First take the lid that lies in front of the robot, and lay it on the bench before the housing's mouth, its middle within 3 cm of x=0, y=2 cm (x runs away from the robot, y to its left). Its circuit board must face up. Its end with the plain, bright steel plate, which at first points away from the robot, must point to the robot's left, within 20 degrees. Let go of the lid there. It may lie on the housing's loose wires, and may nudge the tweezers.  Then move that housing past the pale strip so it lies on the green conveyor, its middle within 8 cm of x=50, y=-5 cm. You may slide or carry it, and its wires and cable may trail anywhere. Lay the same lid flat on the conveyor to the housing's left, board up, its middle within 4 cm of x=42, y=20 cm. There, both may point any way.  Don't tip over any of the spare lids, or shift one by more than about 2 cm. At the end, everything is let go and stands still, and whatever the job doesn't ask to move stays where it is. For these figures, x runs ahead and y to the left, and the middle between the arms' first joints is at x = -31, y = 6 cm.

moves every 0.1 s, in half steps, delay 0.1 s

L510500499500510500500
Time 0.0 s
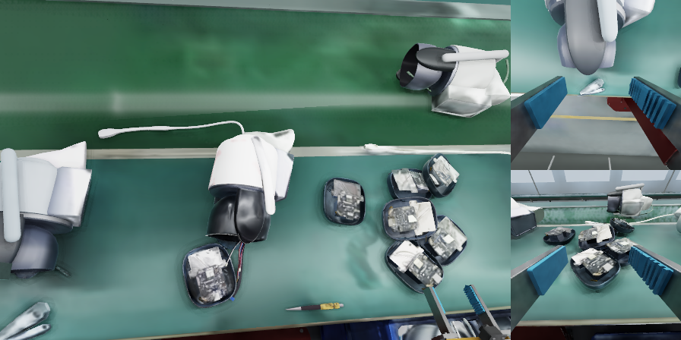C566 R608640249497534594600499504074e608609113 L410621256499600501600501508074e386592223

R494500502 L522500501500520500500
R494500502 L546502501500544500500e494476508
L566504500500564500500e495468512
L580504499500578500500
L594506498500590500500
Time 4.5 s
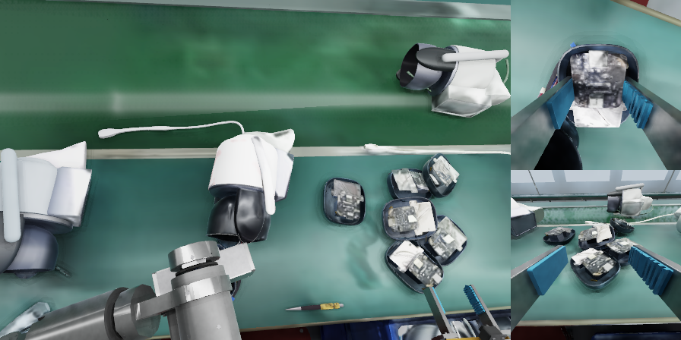C566 R608640249497534594600499504074e608609113 L495656252502600494405500468051e440601229

L507476488500492498490
L515466481498482498490
L532468472496464496490
L544472467496448496490
L554478463496440494490
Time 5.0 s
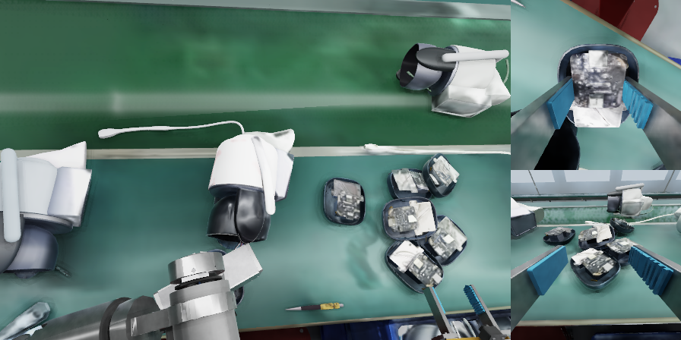C566 R608640249497534594600499504074e608609113 L499649248505600494415501448051e444601228

L556486463496432492490
L557494477494432492490
L557498489494434494490e505478512
L556504499496432494490
L554510509496434494490
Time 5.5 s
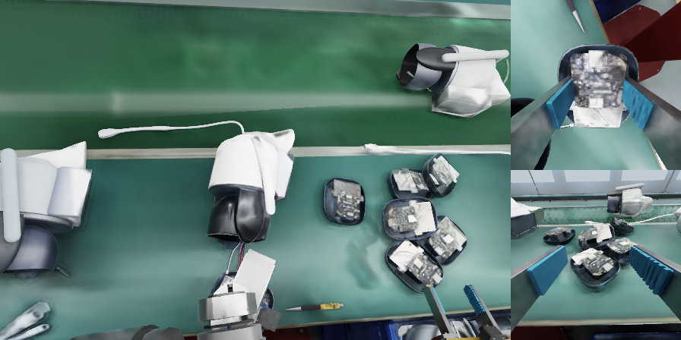C566 R608640249497534594600499504074e608609113 L514647242515599496465501406051e450601226

L541516510496448496490
L531518510498460496490
L518522507500476498490
L508524504500492500490
L504518502
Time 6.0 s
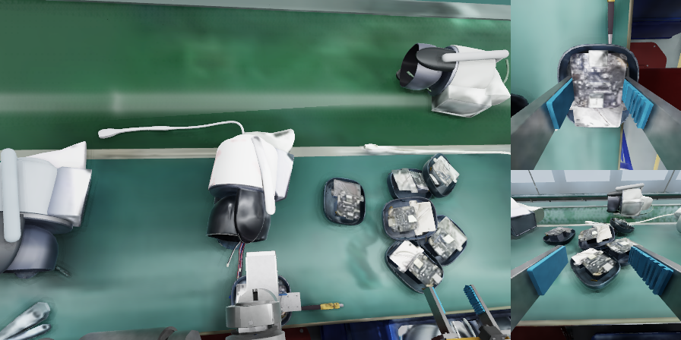C566 R608640249497534594600499504074e608609113 L523652245519598500504500400051e450598227

L502512502
L500506500
hold
hold
hold
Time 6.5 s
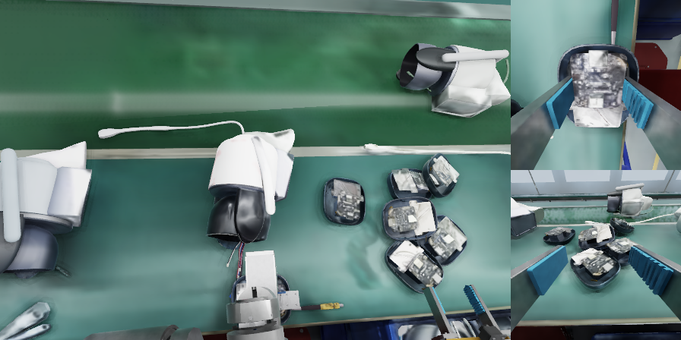C566 R608640249497534594600499504074e608609114 L523654245519598500505499400051e450599226

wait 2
R490498507500500502500 L502500500500500500521
R479494515498498504500 L502500500500500500521
R456486529496496508500 L500500500500500500512
R435480542495496510500
R419476555495496512492e533576586 L498492500
